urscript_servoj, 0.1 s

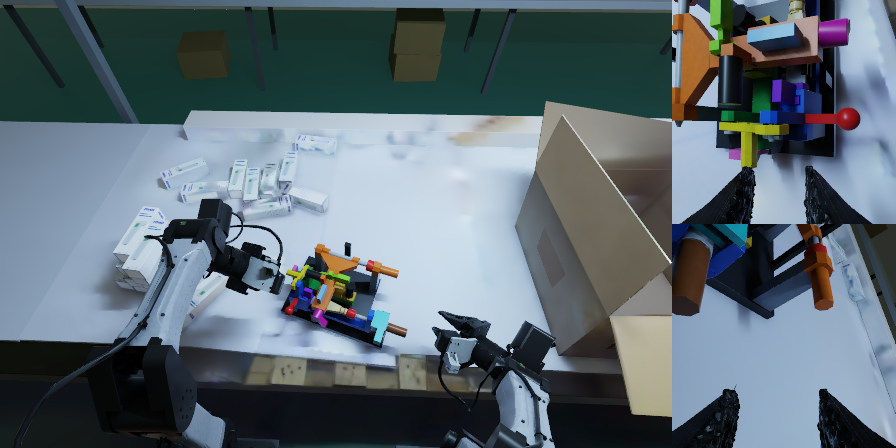R joints -34 67 24 -14 -66 -109, 267 -226 126, 71 62 -35, 59 -25 77, 41. L joints 3 92 83 -70 35 114, 325 152 198, 17 -56 -81, -88 29 -38, 27. Camera -53 -8 872, 62 3 -78, 4 -100 -1
servoj([-0.5983, 1.1643, 0.4225, -0.2411, -1.1439, -1.8973]) # right
rq_move(143) # right
servoj([0.0481, 1.6131, 1.4508, -1.2257, 0.6046, 1.9818]) # left
rq_move(181) # left

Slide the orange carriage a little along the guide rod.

halt
